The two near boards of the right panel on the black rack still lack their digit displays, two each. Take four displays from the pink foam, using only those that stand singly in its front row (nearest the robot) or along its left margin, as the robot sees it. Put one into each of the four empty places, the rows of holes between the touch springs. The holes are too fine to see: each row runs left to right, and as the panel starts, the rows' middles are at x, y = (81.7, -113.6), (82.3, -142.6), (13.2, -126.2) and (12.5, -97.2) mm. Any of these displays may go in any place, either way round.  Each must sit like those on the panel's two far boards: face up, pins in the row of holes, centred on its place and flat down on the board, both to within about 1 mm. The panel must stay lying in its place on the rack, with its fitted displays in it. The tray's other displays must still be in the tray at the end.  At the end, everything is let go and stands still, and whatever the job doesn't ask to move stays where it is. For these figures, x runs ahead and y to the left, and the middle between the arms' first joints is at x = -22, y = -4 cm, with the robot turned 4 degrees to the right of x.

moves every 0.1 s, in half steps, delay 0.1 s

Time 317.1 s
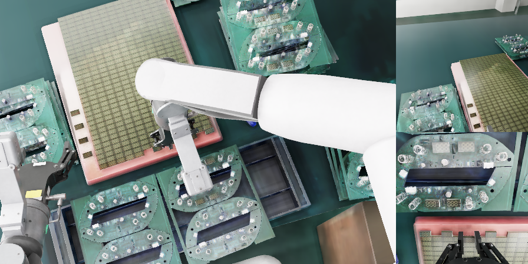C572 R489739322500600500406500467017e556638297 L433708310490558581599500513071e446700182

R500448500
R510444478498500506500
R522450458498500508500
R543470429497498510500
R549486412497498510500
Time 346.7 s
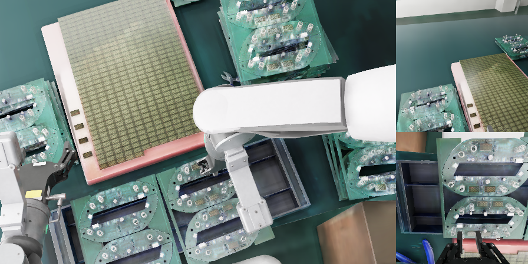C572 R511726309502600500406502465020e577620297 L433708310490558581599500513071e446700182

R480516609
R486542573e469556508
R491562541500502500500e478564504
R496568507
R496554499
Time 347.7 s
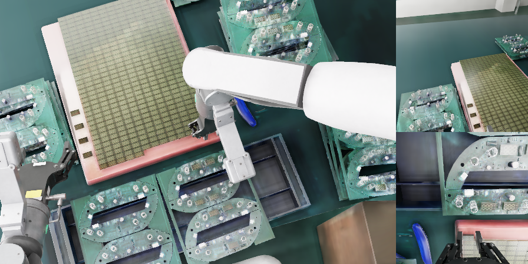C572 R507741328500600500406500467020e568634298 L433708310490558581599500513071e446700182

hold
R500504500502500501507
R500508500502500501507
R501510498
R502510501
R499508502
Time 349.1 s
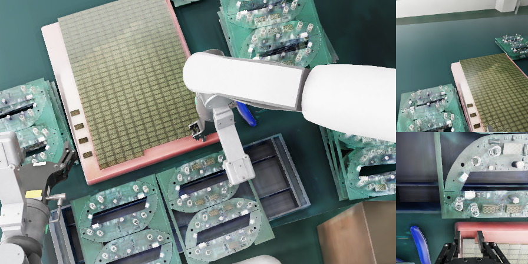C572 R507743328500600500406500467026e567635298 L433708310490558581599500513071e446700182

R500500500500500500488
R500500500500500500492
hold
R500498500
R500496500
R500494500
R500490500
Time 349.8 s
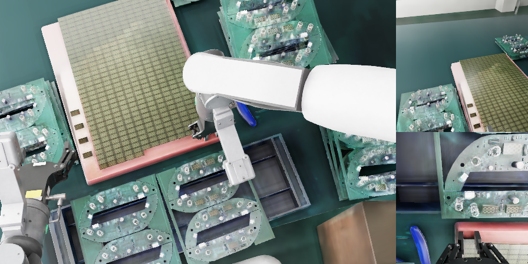C572 R507743328500600501406500467017e568635298 L433708310490558581599500513071e446700182

R500488500
R500488500
R499488502
R499486502
R499478502
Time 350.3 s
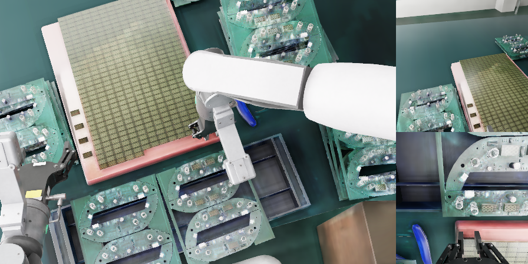C572 R507741328501600500406501467017e568634298 L433708310490558581599500513071e446700182

R498470501
R498452501
R498440501
R499442473499500504500
R502450440
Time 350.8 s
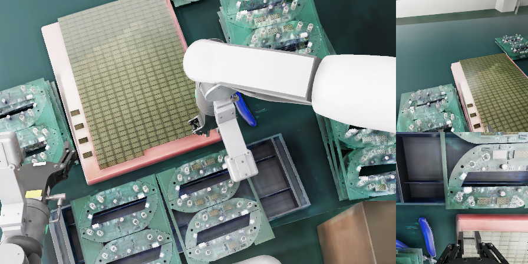C572 R507734327501600500406501467017e570629298 L433708310490558581599500513071e446700182

R506470402498498506500e557484495
R505484383498498508500e558496493
R507496371496498505500
R509498370497498503500
R508494374498498506500
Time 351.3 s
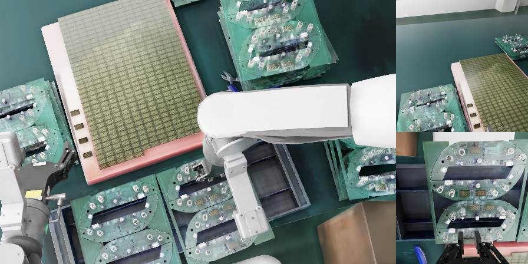C572 R508728303497600499406496467017e581625297 L433708310490558581599500513071e446700182

R509496378498498506500
R509498394
R509500407498496501500
R508502427
R506506440
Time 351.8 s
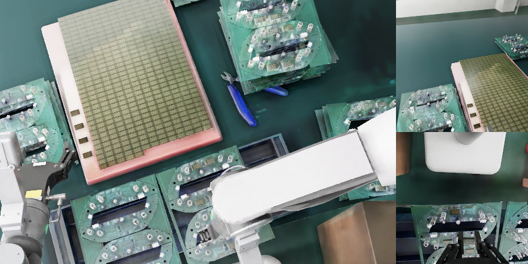C572 R510728274493600498406492466017e584626297 L433708310490558581599500513071e446700182

R504508464
R502510478
R502506494
R501502496
hold
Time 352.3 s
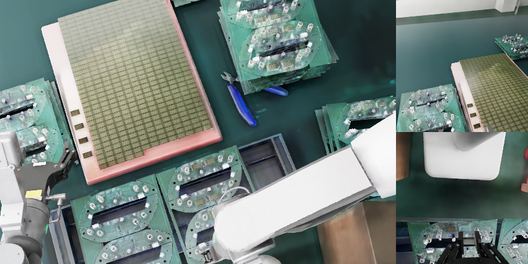C572 R511729267493600497406492466017e582628297 L433708310490558581599500513071e446700182

hold
R500506500
R502510501
R504514499
R502510501
R502510501
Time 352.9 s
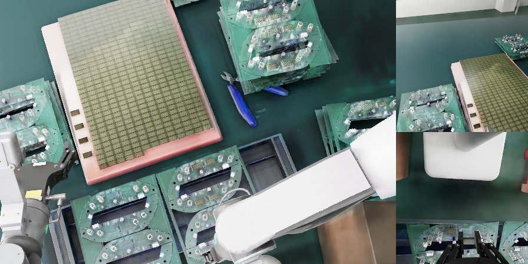C572 R511731267493600497407492465017e582629297 L433708310490558581599500513071e446700182

R499512502
R500512500
R500512500
R499514502
R499510502
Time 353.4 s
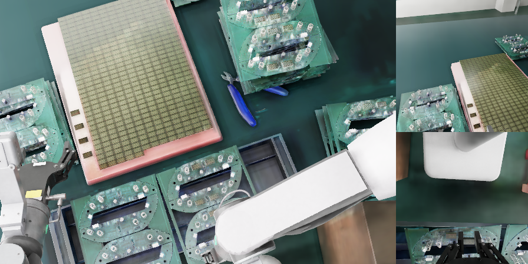C572 R511733267493600497406492465017e582630297 L433708310490558581599500513071e446700182

R498506501
R497506503e496494501
R497506503
R499504504
hold
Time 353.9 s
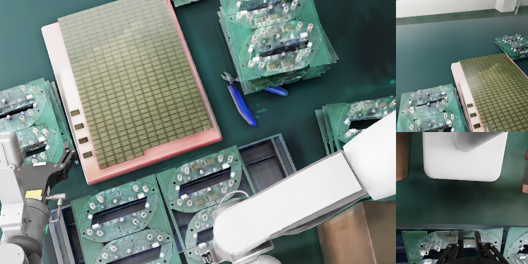C572 R511735267493600497407492465017e580631297 L433708310490558581599500513071e446700182

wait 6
R500502500
hold
R500504500
hold
R500504500
R500506500
R500506500
R501506498
R501508498
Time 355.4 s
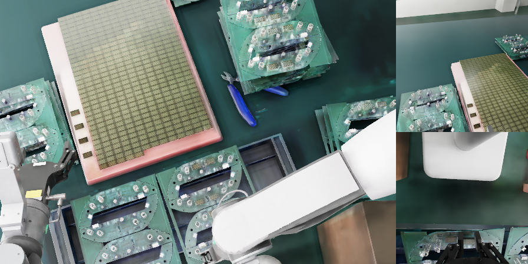C572 R511737267493600497406492466017e580631298 L433708310490558581599500513071e446700182

R500506500
hold
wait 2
R500500500499500502504
R500498500
R502494499
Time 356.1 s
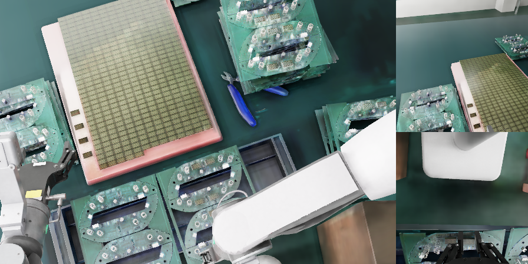C572 R511737267492600497406492466018e580631298 L433708310490558581599500513071e446700182

R501488498
R502482499
R502476499
R502470501
R499466502
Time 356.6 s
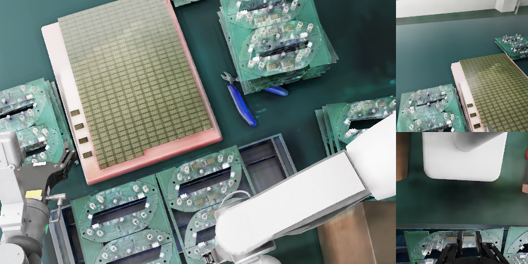C572 R512734267493600497406492466020e581629297 L433708310490558581599500513071e446700182

R499458510
R500452516
R496456543503500497500
R496462565505500491500
R496472567507502491500
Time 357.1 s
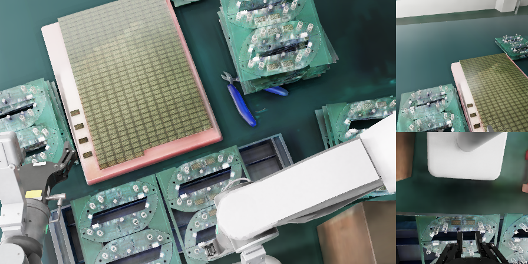C572 R512725271496600497406495465020e584624296 L433708310490558581599500513071e446700182

R495480557506502493500
R497488534e482464497
R496490522e482462497
R501494513
R500498506
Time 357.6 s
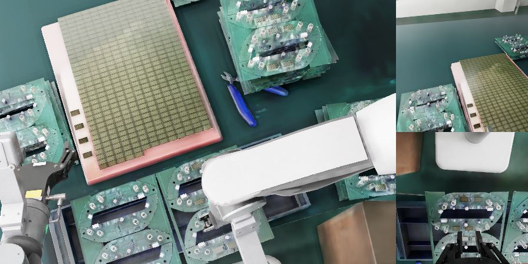C572 R512722281500600499406499466020e581618296 L433708310490558581599500513071e446700182

hold
hold
hold
hold
hold
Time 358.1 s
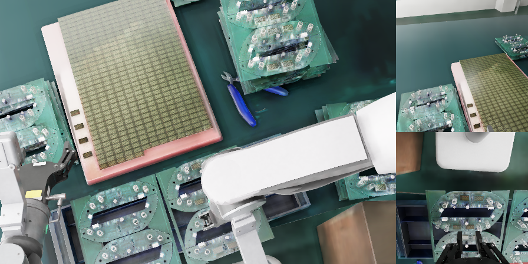C572 R512721281500600500406500466020e581617296 L433708310490558581599500513071e446700182

hold
hold
hold
hold
hold
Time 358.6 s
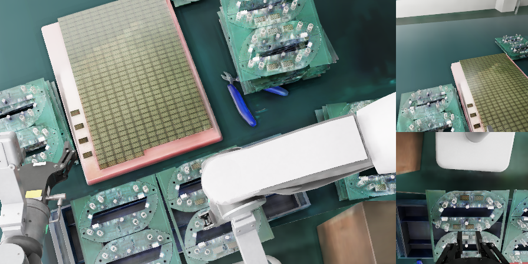C572 R512721282500600500406500466020e581617296 L433708310490558581599500513071e446700182

hold
hold
hold
hold
hold
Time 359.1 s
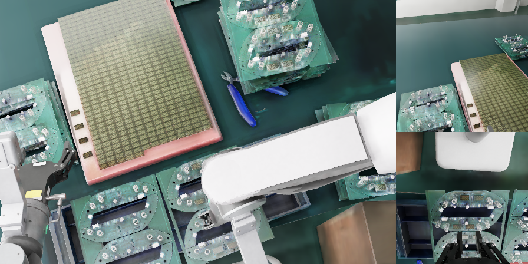C572 R512721282500600500406500466020e581617296 L433708310490558581599500513071e446700182

done
